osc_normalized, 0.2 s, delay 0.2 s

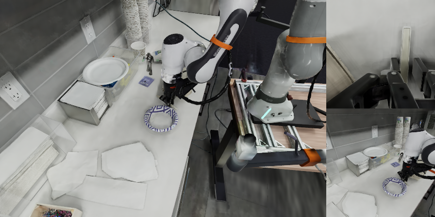R 471 55 13, 0 0 -100, 60 80 0, 22. Camera 456 635 670, 6 -64 -77, -100 -9 0

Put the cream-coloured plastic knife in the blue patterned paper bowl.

[0.004, -0.001, 0.001, -0.002, -0.007, -0.003, 0.56]
